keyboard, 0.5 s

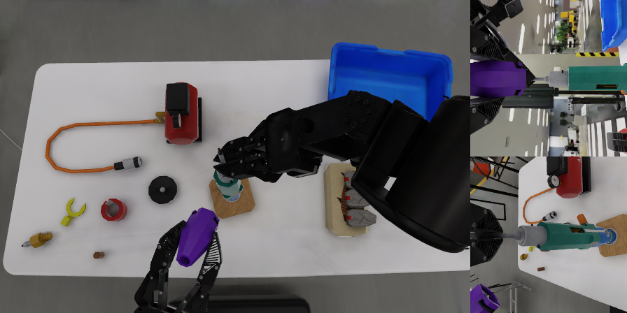R -21 499 128, -69 72 -1, 2 1 -100, 7. L -58 484 19, 32 0 95, -95 0 32, 44. Camera 849, -1 96 27, 100 1 0

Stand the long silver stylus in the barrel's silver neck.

R> d1 f14 x7 L> x11
